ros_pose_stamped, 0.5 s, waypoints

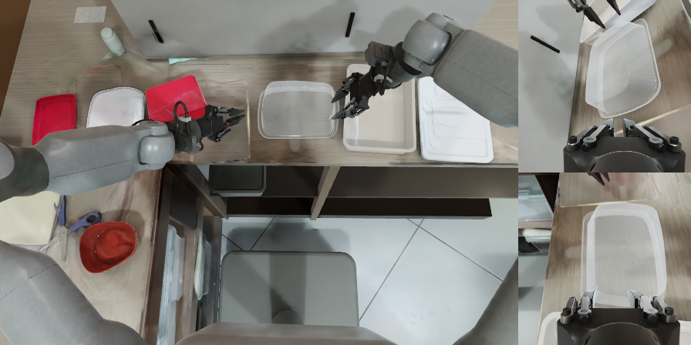R 586 -122 67, 1 47 -88, 100 -3 -1, 49. L 582 120 58, 55 -62 -57, -71 2 -70, 15. Camera 148 4 918, 30 7 -95, 2 -100 -7
right_pose: {position: {x: 0.5863, y: -0.1220, z: 0.0670}, orientation: {x: -0.696, y: -0.676, z: -0.171, w: 0.172}}
right_gripper: {position: 0.0490}
left_pose: {position: {x: 0.5823, y: 0.1196, z: 0.0582}, orientation: {x: -0.525, y: 0.712, z: -0.464, w: 0.042}}
left_gripper: {position: 0.0149}

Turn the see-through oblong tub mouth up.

right_pose: {position: {x: 0.6195, y: -0.1355, z: 0.0532}, orientation: {x: -0.702, y: -0.696, z: -0.106, w: 0.104}}
right_gripper: {position: 0.0480}
left_pose: {position: {x: 0.6174, y: 0.0906, z: 0.0395}, orientation: {x: -0.518, y: 0.709, z: -0.478, w: 0.027}}
left_gripper: {position: 0.0144}
